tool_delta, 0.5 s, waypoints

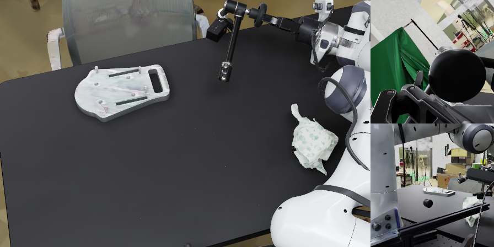R 220 1046 1099, -96 -19 22, 3 67 74, 89. Camera 1251, 0 82 57, 100 0 0

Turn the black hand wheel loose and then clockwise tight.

R502491450492505501500
